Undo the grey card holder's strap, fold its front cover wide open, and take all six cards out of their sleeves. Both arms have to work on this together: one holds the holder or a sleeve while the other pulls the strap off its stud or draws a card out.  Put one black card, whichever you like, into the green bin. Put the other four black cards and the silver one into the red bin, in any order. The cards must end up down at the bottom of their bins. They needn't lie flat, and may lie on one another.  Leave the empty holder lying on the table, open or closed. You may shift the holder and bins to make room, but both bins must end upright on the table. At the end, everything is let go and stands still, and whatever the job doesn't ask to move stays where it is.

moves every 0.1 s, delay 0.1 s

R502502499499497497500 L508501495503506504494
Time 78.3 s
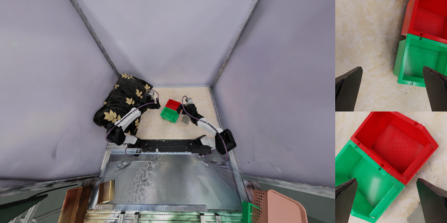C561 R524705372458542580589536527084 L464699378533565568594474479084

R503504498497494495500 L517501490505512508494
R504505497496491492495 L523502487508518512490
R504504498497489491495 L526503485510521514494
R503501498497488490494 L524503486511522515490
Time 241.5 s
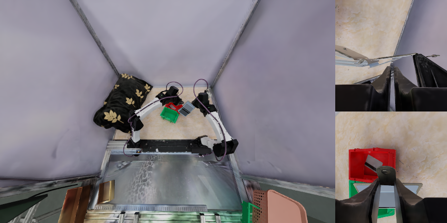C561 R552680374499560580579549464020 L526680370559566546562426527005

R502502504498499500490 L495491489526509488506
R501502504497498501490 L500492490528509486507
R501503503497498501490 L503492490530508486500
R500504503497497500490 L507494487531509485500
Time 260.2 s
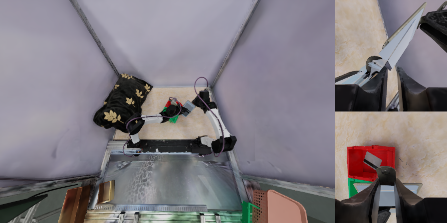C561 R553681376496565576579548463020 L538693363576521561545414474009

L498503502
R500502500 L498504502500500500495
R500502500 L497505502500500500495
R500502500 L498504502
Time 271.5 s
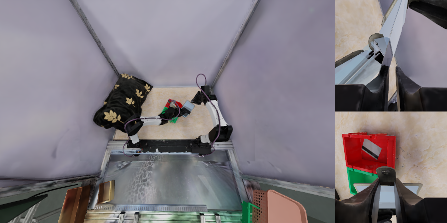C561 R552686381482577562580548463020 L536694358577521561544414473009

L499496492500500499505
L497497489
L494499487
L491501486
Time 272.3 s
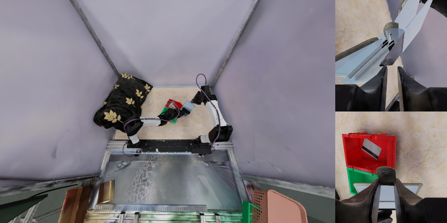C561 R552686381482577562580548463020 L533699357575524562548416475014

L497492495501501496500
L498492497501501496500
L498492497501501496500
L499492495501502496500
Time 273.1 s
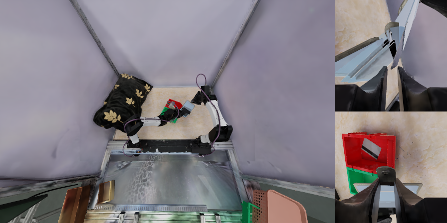C561 R552686381482577562580548463020 L533698357575523562546415474014

L499495495500501497500
L500493496500501497500
L501492496
L501493497
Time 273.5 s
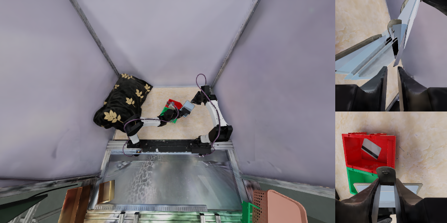C561 R552686381482577562580548463020 L533698356576521562545415474014

L501495498
hold
hold
L500502500
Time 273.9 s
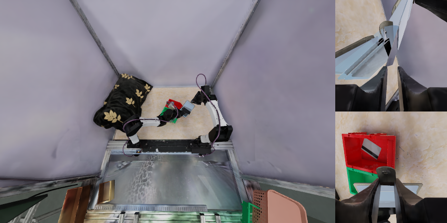C561 R552686381482577562580548463020 L533697356576520562543414474014

L500502500
L500502500
L500502500
L500502500
L499502500
L500502500
L499502500
L500502501
L500502503
L502501503
L504500504
L505499505
L506497507
L508496508
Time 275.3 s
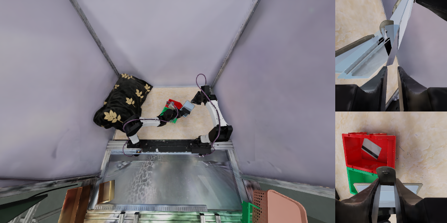C561 R552686381482577562580548463020 L533696356577520561544414474014

L508497509
L506500509
L504504508
L503507507
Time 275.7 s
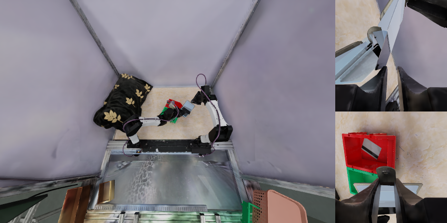C561 R552686381482577562580548463020 L534694357577518561542413473014

L504507506
L504507506
L504507506
L503506505
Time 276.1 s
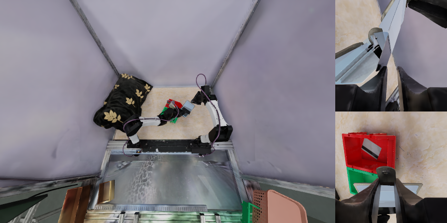C561 R552686381482577562580548463020 L535694358577519561543414474014

L501504504
hold
hold
hold
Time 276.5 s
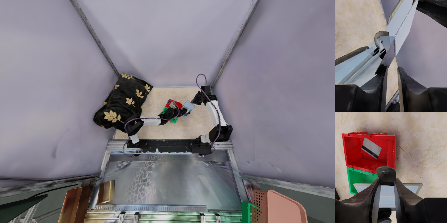C561 R552686381482577562580548463020 L535696359576520561544414474014

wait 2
L501497497
L502494494
L499495491
L497496488
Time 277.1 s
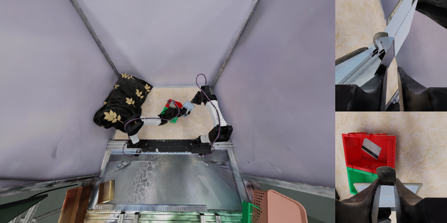C561 R552686381482577562580548463020 L535696359576521561544414475014

L492498486
L490501483
L489500484
L491498491
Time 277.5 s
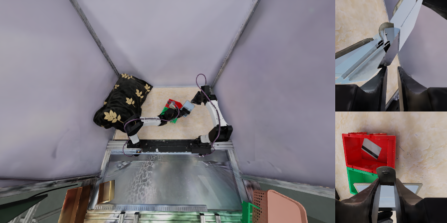C561 R552686381482577562580548463020 L533699356576524560546415475014

L492495496503499497500
L493495498503499496500
L493494498503499496500
L495493499503499497500
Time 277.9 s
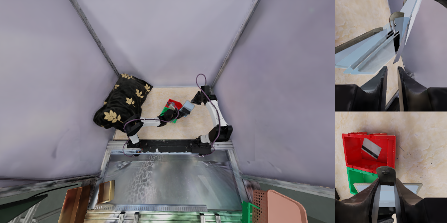C561 R552686381482577562580548463020 L533700355576524560546415475014

L497493500503500497500
L498492502502500497500
L499492503502500497500
L499492503502499497500
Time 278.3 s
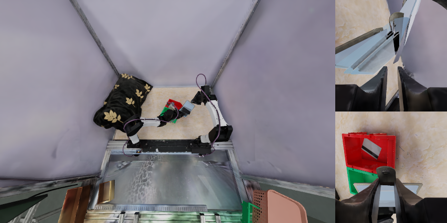C561 R552686381482577562580548463020 L532700356576523560546415475014

L500492501502500497500
L501492500502500497500
L501492500502500497500
L501492500502500497500
L501492500502500497500
L500493500502500498500
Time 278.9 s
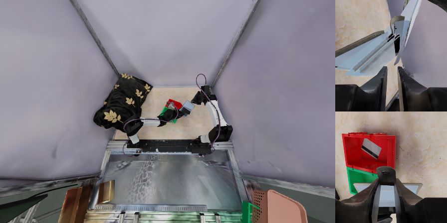C561 R552686381482577562580548463020 L532699356576522561545414475014

L500495500
L500497500
L499498500
hold
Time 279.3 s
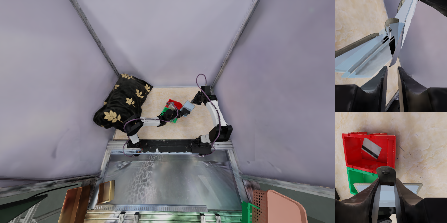C561 R552686381482577562580548463020 L533698356577520561544414474014

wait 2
L500499501
L502497503
L503497504
L505495506501500499500
L505496506503502499500
L504498505505504498500
